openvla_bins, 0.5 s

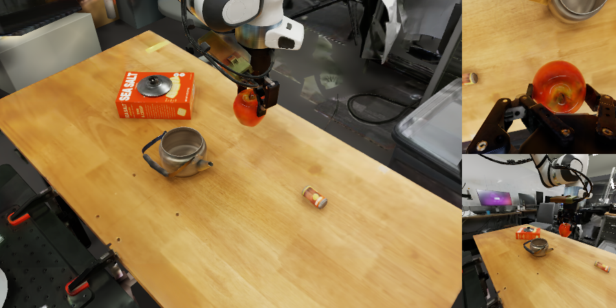R 45 -111 857, -4 68 73, -54 -63 56, 69. Camera 701, 0 -68 -74

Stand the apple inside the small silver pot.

81 135 119 128 104 100 90
